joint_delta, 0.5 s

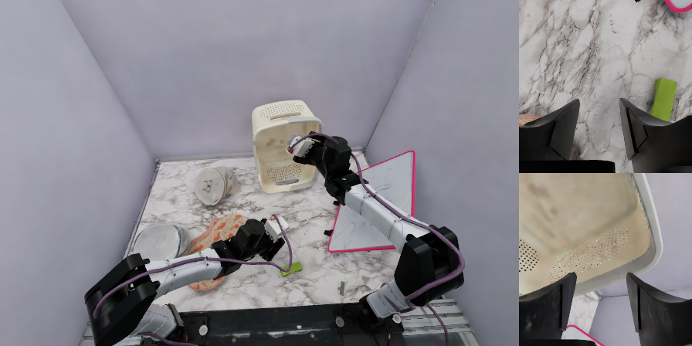R joints 18 91 73 11 3 -60, 505 -192 309, 96 23 -13, 23 -46 86, 63. L joints -56 88 42 14 2 2, 241 -32 85, 47 -71 -53, -84 -54 -2, 52. Camera -66 15 822, 65 -1 -76, -5 -100 -3

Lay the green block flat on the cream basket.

R539521648361495239501 L411470448502574537501
